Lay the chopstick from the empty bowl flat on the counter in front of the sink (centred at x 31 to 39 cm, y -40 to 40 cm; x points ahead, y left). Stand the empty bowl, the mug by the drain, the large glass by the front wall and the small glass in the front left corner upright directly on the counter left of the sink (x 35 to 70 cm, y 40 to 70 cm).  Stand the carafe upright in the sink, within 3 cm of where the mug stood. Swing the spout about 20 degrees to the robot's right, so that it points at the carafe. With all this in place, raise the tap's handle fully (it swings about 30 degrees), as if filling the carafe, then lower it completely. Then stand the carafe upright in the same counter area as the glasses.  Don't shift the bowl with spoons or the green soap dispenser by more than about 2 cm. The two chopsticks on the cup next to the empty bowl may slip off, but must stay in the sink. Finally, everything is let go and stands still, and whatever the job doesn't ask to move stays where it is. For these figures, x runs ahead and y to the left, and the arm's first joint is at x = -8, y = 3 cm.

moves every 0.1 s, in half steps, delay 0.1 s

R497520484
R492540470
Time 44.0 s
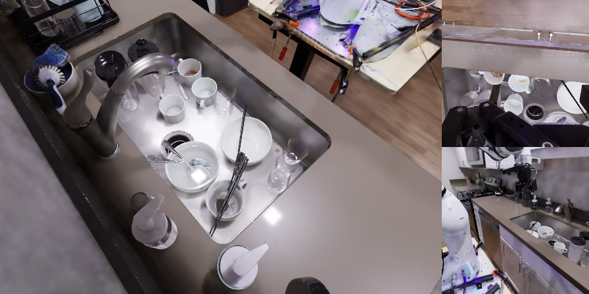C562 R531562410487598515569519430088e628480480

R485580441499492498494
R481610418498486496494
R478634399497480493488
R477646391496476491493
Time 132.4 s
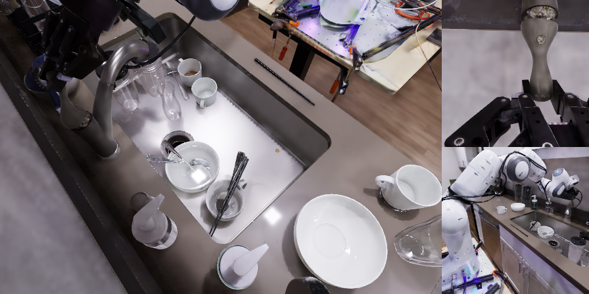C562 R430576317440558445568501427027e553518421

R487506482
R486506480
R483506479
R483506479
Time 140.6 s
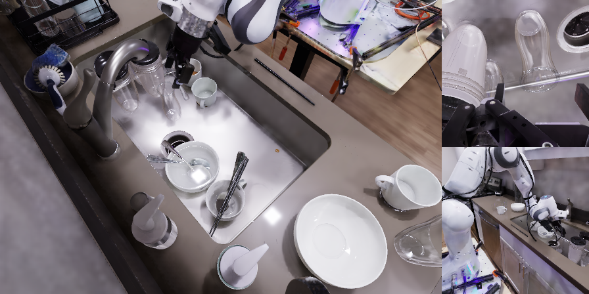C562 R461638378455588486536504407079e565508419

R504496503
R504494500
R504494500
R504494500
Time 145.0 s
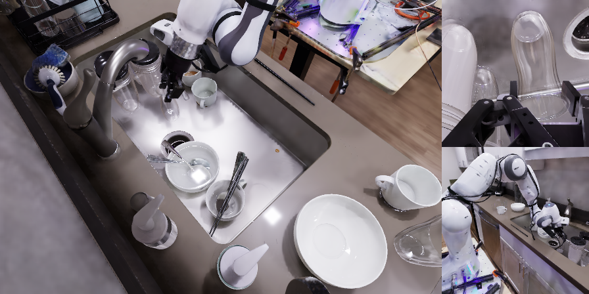C562 R454652374456588485538504407053e556521416

R506504504
R505484502
R507464501
R531432487
R558402472
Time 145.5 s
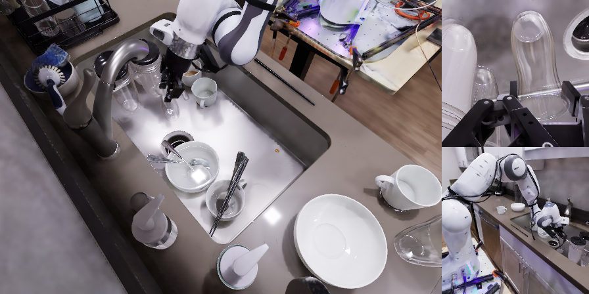C562 R454652374456589485538504408053e557520416

R597380449
R635372430
R662376422
R672382424496502497490
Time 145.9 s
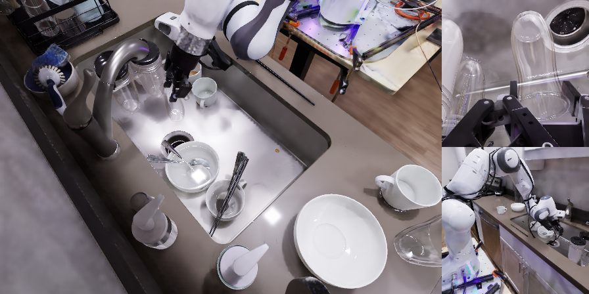C562 R463640365456589486539505408053e568513412

R671388431
R663390437
R657392440
R656392436495502498490
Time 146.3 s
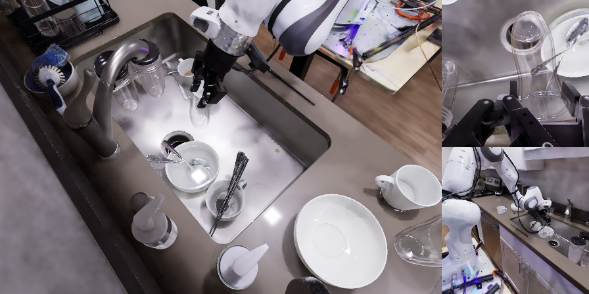C562 R488626348456588486540505408053e592503409

R654396433494502496490
R653400431494502496490
R652406429493502495490
R651408427493502495490
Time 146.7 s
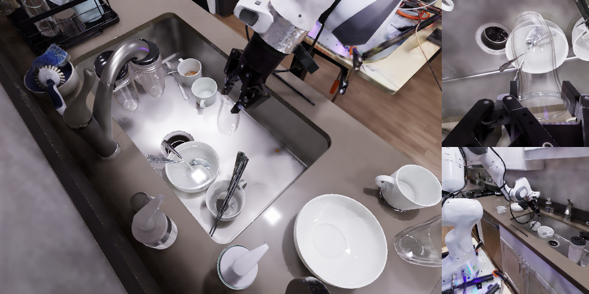C562 R507614336455588485541505409053e608498411

R651416423495504494490
R650420419495504494490
R646424412495502494490
R644426406494502496490
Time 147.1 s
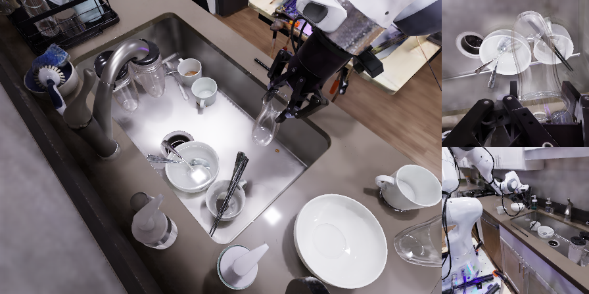C562 R532603321456588483541503409053e622495415

R640432404494502496490
R638438400496504497490
R628450403
R624462403
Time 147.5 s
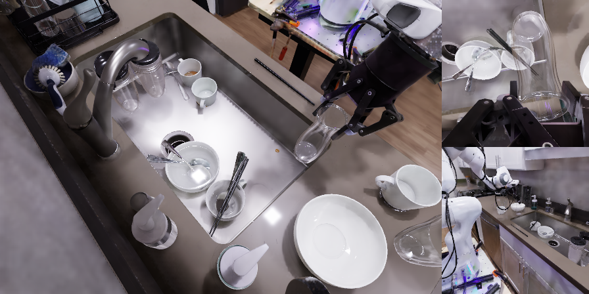C562 R551597308458589482542501409053e629496417

R603488415
R585508428
R553524452
R525534470
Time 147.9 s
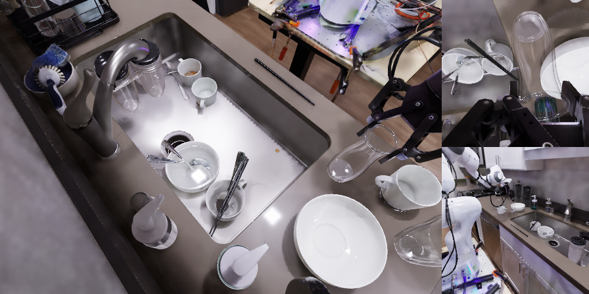C562 R568597296456588482542503409053e635501413

R509528482496502497490
R505520487493502495490
R507508483490502494490
R514502482490502494490
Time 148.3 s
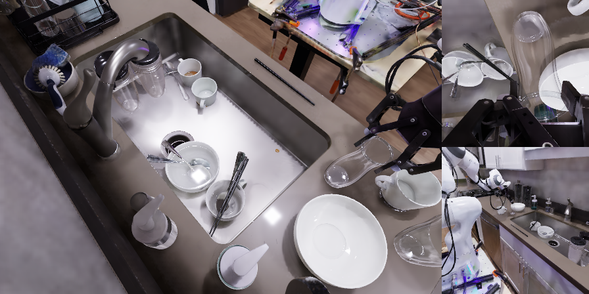C562 R567604296454588484541505409053e636504410

R517496485492502493490
R518496487492502493490
R518496487492502493490
R518496487492502493490
R518496487492502493490
R518496487492502493490
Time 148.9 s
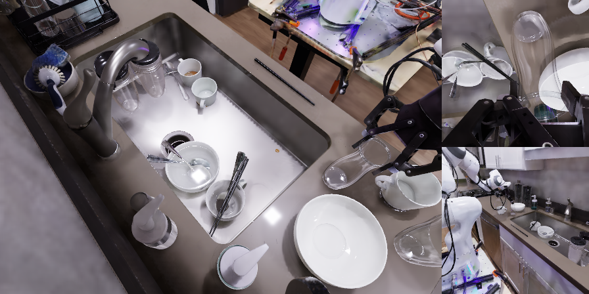C562 R567604296454587484541504409053e636505410

R516496488494500492490
R512494492496500495490
R507494497
R502494499
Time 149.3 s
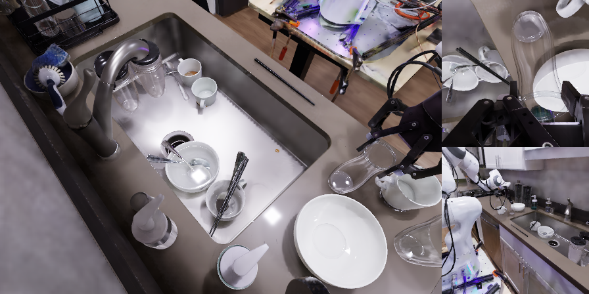C562 R569604294456588482540501408053e636505410

R500494500
R500494500
R501494502
R501494502
R499496503
R499496503
R499496503
R499496503
R499498503
R497498504
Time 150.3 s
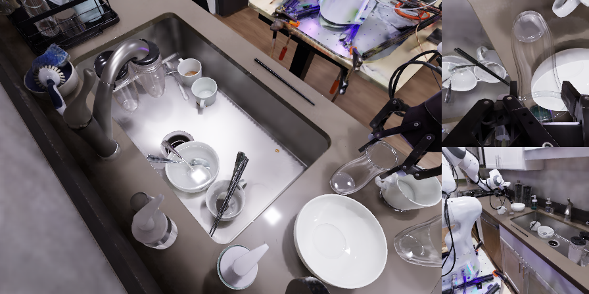C562 R569603294457588481540500408053e636505410

R498500505
R498500505
R498502505
R498502505
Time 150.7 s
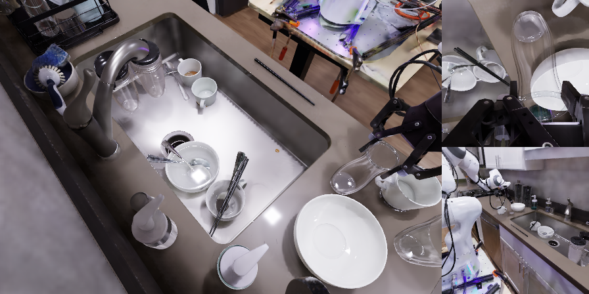C562 R569603294457588481541500409053e636504410

R498502505
R498500505502500499527
R500500504500500500527
R501498502500500500527
R502500504500500500519
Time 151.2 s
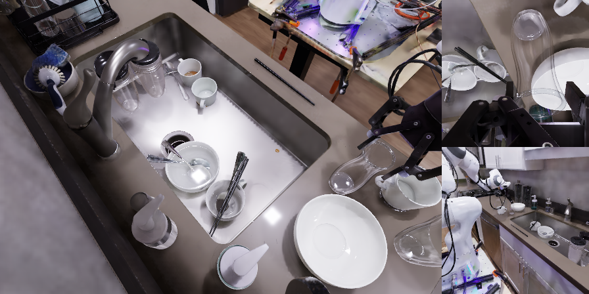C562 R569603294457588481541500409066e636504410

R511486508502500499510
R519470511
R535438521
R548412530
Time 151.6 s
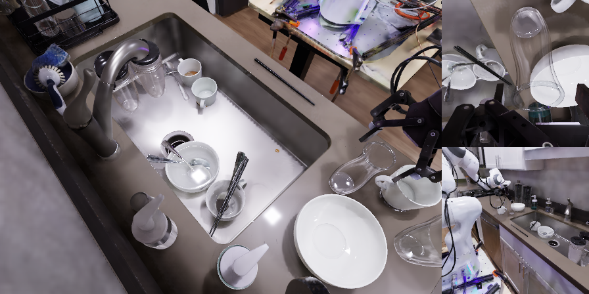C562 R570599294457588480541499409080e636502413

R550402538503502501506
R544402545502504499506
R532422544502504499505
R524440540
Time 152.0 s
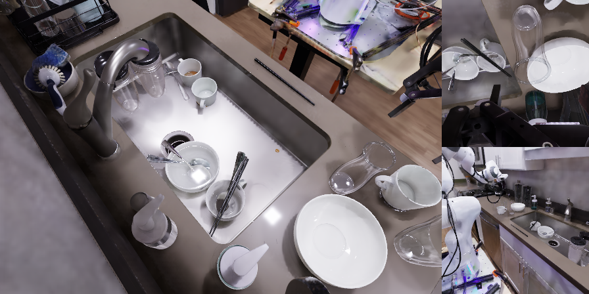C562 R575583298457588480543501410087e636496420

R517468530
R512486521500506500500
R509498514498506501500
R508502507499506503500
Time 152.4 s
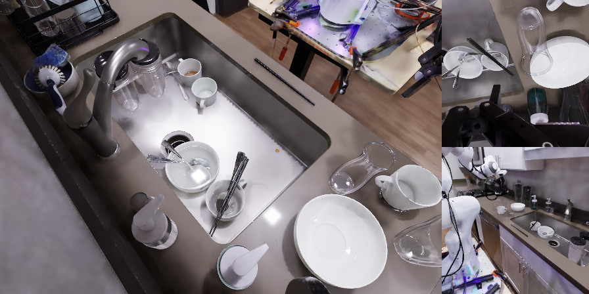C562 R576579300459589481543500410087e634492425

R507500505499506503500
R508498503497506504500
R507498501
R505498502
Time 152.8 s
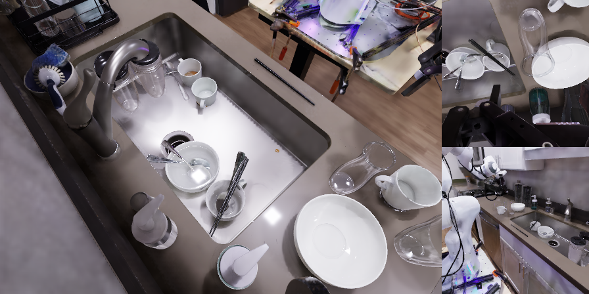C562 R577579301458589481542500409087e634492425

hold
hold
hold
hold
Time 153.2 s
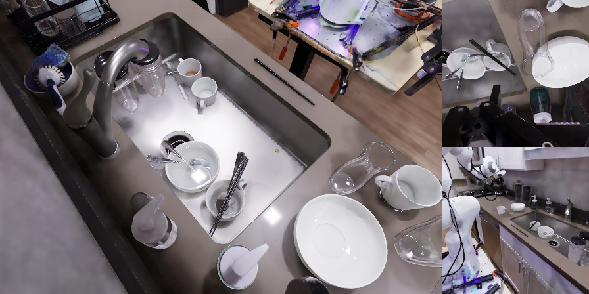C562 R578579301457588481540500409087e635492426

hold
hold
hold
hold
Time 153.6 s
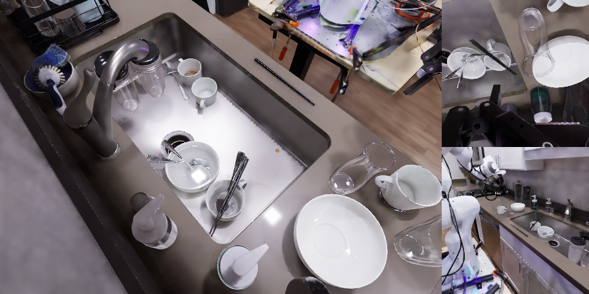C562 R577579301457588481540500408087e635491426

hold
hold
hold
hold
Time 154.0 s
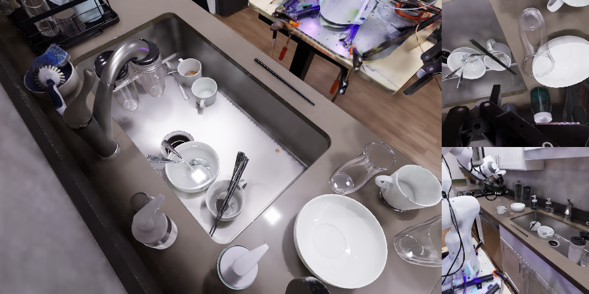C562 R577579301457588481540500408087e635491426

hold
hold
hold
hold
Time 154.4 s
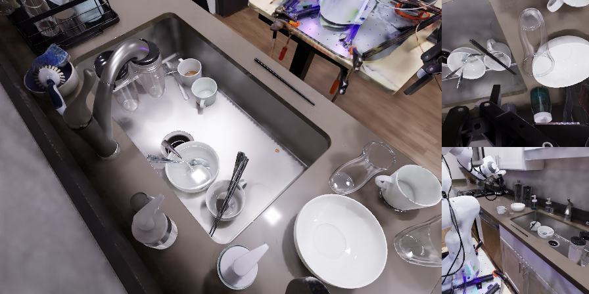C562 R577579301457588481540500408087e635491426

done
